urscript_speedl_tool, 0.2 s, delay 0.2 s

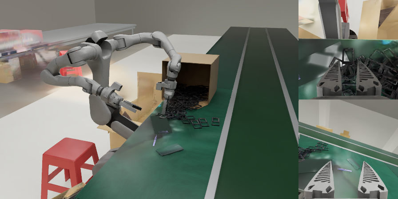R -71 626 1536, 89 35 -30, -21 -28 -94, 119. L 113 770 1865, -16 99 3, 31 2 95, 68. Camera 810, 0 34 94, 100 0 0

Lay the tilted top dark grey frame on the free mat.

speedl(in_tool([0.000, 0.000, 0.000, 0.00, 0.00, 0.00]), a=5) # right
rq_move(3) # right
speedl(in_tool([0.003, 0.000, 0.001, 0.00, 0.00, 0.00]), a=5) # left
rq_move(169) # left
